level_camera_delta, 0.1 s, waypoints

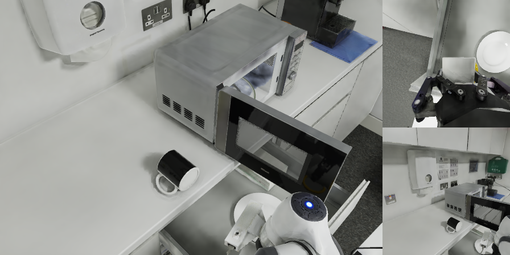R 174 921 403, -16 98 9, 54 1 84, 81. Camera 848, 0 71 70, 100 0 0

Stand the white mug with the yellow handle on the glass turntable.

R494493504504501500460
